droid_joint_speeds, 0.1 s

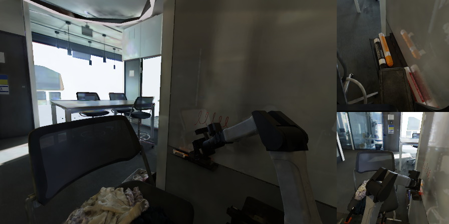R joints -37 113 80 -4 -14 -15, 438 -293 158, 76 -28 -59, -30 -95 6, 69. Camera 119 418 537, 62 -77 -15, -77 -63 5

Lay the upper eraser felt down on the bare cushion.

[0.01, 0.00, -0.01, 0.01, 0.01, 0.01, 0.06]
